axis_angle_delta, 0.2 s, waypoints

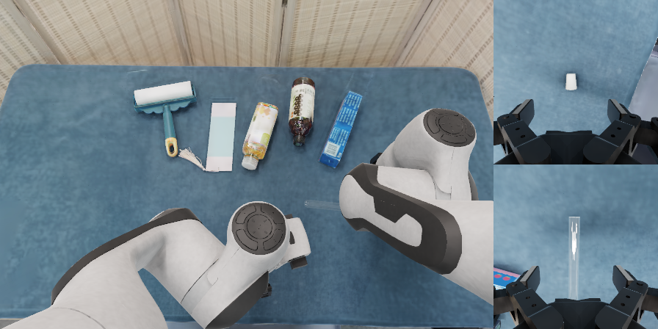R 468 -273 111, 0 0 -100, -100 5 0, 85. L 321 -16 100, 0 0 -100, -96 -29 0, 85. Camera 222 -7 858, 39 2 -92, 4 -100 0

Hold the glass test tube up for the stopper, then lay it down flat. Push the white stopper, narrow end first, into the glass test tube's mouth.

right position: 0.5 -0.3 -1.3; rotation: -0.81 0.25 -0.53 0.3
left position: 0.2 -0.7 -1.4; rotation: 0.01 0.97 0.23 0.4
